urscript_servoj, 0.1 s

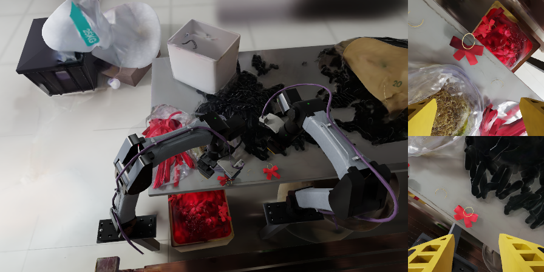R joints 9 71 62 -74 -5 -31, 212 -264 159, 12 10 -99, 65 -76 0, 42. L joints -62 114 100 -75 6 75, 164 -38 126, -8 -6 -99, -67 74 1, 83. Camera -186 32 915, 52 -4 -85, -9 -100 -1
servoj([0.1499, 1.2385, 1.0882, -1.2855, -0.0834, -0.5447]) # right
rq_move(139) # right
servoj([-1.0896, 1.9855, 1.7424, -1.3056, 0.0970, 1.3147]) # left
rq_move(28) # left

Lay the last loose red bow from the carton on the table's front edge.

halt
